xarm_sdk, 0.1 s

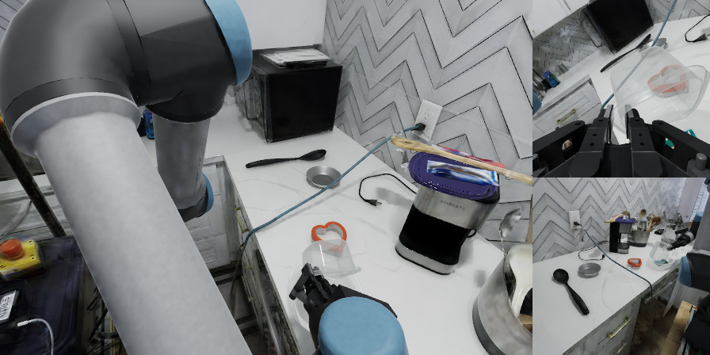R 361 -228 143, 20 94 -28, 81 -32 -49, 14. Camera 179 -496 603, 26 77 -58, 95 -32 -1
arm.set_servo_cartesian([360.6, -228.5, 143.5, -120.1, -55.8, 13.4])
arm.set_gripper_position(139)

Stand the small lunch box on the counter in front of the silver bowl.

arm.set_servo_cartesian([361.4, -226.4, 147.3, -121.1, -55.4, 14.2])
arm.set_gripper_position(3)
